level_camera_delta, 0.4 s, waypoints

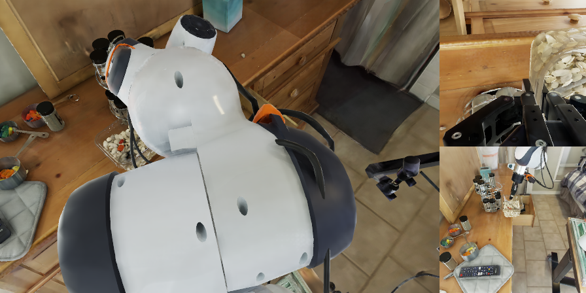R -156 690 533, -35 93 9, -68 -19 -70, 11. Camera 793, 0 84 54, 100 0 0

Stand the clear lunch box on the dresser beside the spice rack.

R359499499504501498489
